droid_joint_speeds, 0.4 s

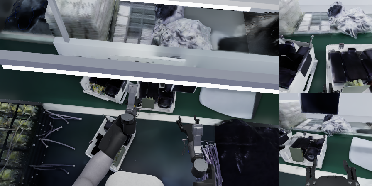R joints -22 10 3 -120 9 22 6, 468 -213 193, 96 16 -25, 16 -99 -1, 70. L joints -22 2 31 -82 -36 41 37, 593 65 108, 79 -4 -62, -4 -100 2, 6. Camera 44 12 1291, 44 2 -90, 9 -100 2

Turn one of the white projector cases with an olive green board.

[0.00, 0.00, 0.00, 0.00, 0.00, 0.00, 0.00, 0.00, 0.02, 0.01, 0.03, -0.05, -0.09, -0.01, 0.14, 1.00]
